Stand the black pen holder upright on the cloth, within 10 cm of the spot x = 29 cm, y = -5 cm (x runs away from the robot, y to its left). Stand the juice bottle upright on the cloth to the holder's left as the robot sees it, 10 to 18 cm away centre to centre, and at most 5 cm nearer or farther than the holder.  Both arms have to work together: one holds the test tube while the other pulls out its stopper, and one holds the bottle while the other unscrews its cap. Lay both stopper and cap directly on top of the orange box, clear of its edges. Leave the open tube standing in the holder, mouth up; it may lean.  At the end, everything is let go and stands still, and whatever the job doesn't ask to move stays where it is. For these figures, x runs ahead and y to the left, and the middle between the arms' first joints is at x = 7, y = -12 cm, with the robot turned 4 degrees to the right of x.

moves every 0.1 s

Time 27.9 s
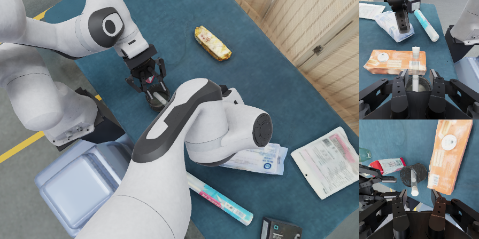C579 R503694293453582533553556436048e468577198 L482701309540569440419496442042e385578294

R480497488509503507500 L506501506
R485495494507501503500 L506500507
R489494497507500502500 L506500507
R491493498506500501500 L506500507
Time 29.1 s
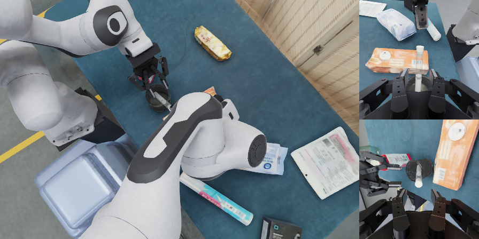C579 R499693290450577539550563440048e463578192 L484701310539570440419495441042e388578296

R501502502
R501502502
R501502502
R501502502
R501502502
R501502502
R501502502
R501501502
R502501502
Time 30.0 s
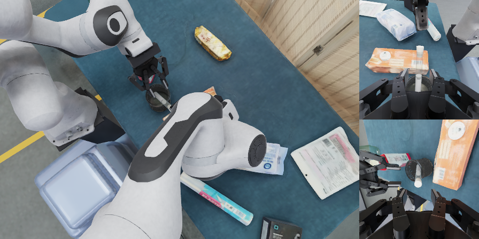C579 R498693290450577539550563440048e464578192 L484701310539570440420495441042e388578296

R502500502
R502499502
R502499502
hold
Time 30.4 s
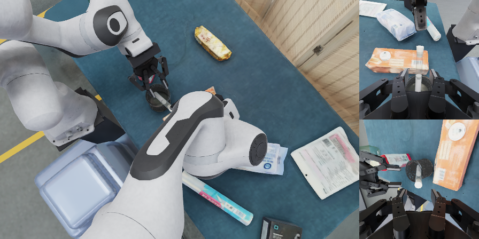C579 R499693290449577539550563440048e464577193 L484701310539570440420495441042e388578296

hold
hold
hold
hold
hold
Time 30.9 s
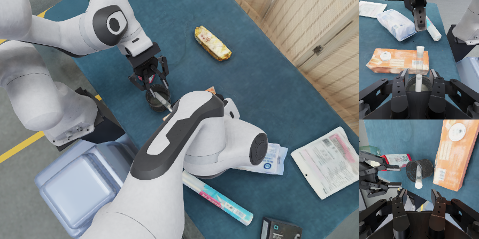C579 R499693290449577539550563440048e464577193 L484701311540570441419495441042e387578296

hold
hold
hold
hold
hold
